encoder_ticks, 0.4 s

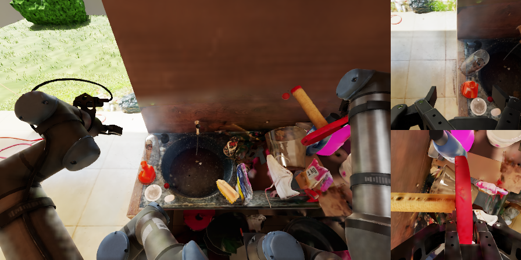R joints -112 -80 -85 -91 94 48, 389 -580 453, 25 -2 -97, -91 -34 -23, 23. L joints -45 -52 -111 -84 71 40, 371 356 420, 48 2 -87, 0 -100 -2, 88. Camera -42 -2 911, 66 1 -75, 0 -100 -1
771,1136,1082,1016,3123,2590,23,1531,1451,785,1091,2854,2505,88

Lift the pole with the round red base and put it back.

771,1136,1082,1016,3123,2590,0,1524,1448,791,1091,2858,2491,86
